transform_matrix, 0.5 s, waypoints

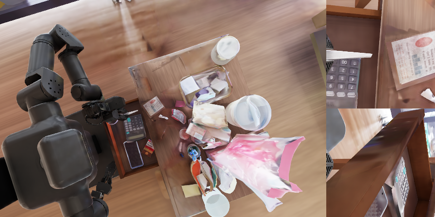R -5 -150 -93, 55 71 -44, 79 -61 0, 0. L 193 88 27, 31 -16 -94, -5 -99 15, 15. Camera 380 -4 1177, 1 4 -100, 93 -38 0
right matrix: 0.273 0.789 0.551 -0.005 0.348 -0.615 0.708 -0.150 0.897 -0.002 -0.442 -0.093; gripper: 0.000
left matrix: 0.949 -0.052 0.310 0.193 -0.003 -0.988 -0.157 0.088 0.314 0.149 -0.938 0.027; gripper: 0.015

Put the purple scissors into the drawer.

right matrix: 0.273 0.789 0.551 -0.005 0.348 -0.615 0.708 -0.151 0.897 -0.002 -0.442 -0.093
left matrix: 0.953 -0.056 0.299 0.190 -0.010 -0.988 -0.153 0.098 0.304 0.143 -0.942 -0.062; gripper: 0.000
